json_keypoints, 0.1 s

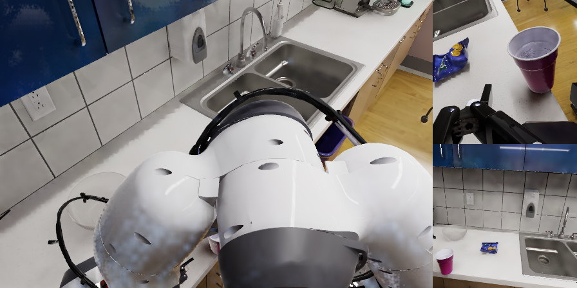R 425 108 141, -5 -90 -42, -94 19 -28, 87. Camera 130 334 881, 44 -54 -72, -78 -63 0
{"arm": {"points": [431.7, 216.6, 191.8, 475.4, 98.2, 155.8, 375.0, 118.1, 126.0]}}

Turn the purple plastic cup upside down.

{"arm": {"points": [384.9, 229.7, 188.2, 445.0, 117.8, 155.0, 339.5, 116.8, 138.9]}}
